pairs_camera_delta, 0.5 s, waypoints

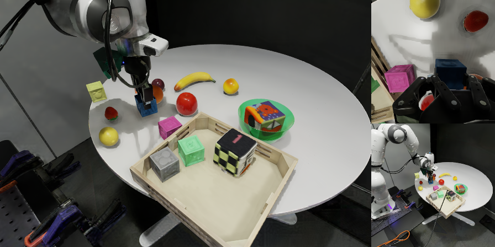R -132 -68 673, 2 75 66, -47 -57 67, 48. Camera 461, -2 -75 -66

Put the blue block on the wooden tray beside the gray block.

position x=+73 y=+60 z=-183 rotation rx=+0.1 ry=-12.3 rz=-10.6 grip=-40
